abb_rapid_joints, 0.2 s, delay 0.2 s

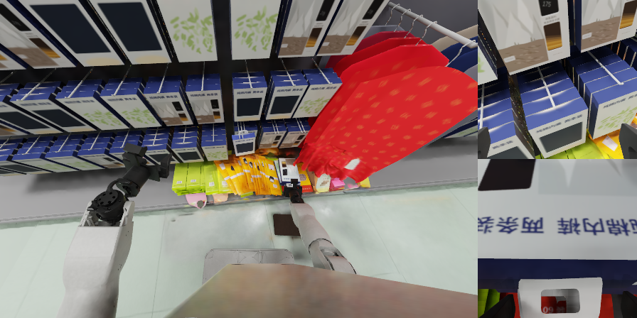R joints -7 -4 -3 39 2 7 -3, 570 -313 80, 80 -13 -59, -7 -99 13, 70. L joints -28 24 21 -135 19 33 14, 463 344 656, 95 -17 -25, -21 -96 -17, 89. Torso joints -514. Base. Camera 158 57 1099, 53 0 -85, 0 -100 0
T_ROB_R: MoveAbsJ [-7.0,-4.1,-2.6,39.1,2.4,7.1,-3.4], vmax, fine, tool0;
T_ROB_R: g_MoveTo 69.7;
T_ROB_L: MoveAbsJ [-28.3,24.3,20.7,-134.7,18.8,32.5,13.5], vmax, fine, tool0;
T_ROB_L: g_MoveTo 88.9;
Set_torso [-513.7];
Set_base [0.0,0.0,0.0];

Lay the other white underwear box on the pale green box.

T_ROB_R: MoveAbsJ [2.3,-4.0,-2.9,56.8,2.4,-1.0,-3.4], vmax, fine, tool0;
T_ROB_R: g_MoveTo 70.3;
